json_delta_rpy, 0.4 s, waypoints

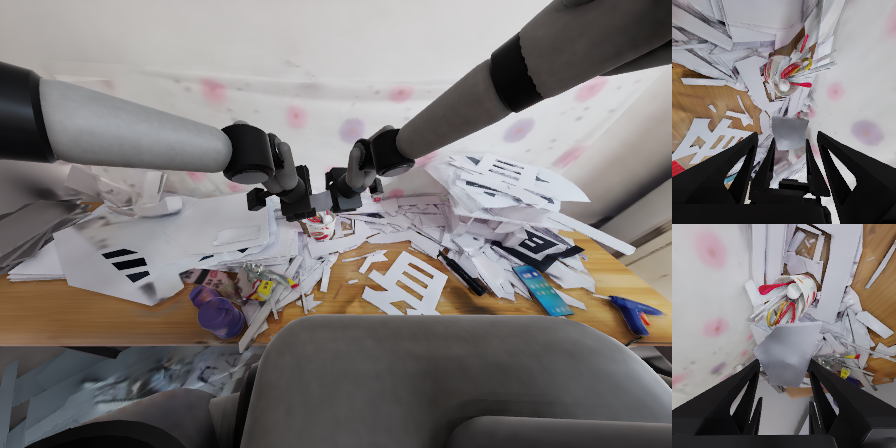R 482 69 261, 48 44 -76, -77 -21 -61, 59. L 447 132 281, 58 -20 -79, 82 19 55, 72. Base. Camera 62 58 588, 70 0 -71, 0 -100 1

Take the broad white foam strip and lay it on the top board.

{"right": {"grip": 0.53}, "left": {"position": {"x": 0.0, "y": -4.4, "z": -3.9}, "rotation": {"roll": 1.3, "pitch": -0.5, "yaw": -2.8}}}
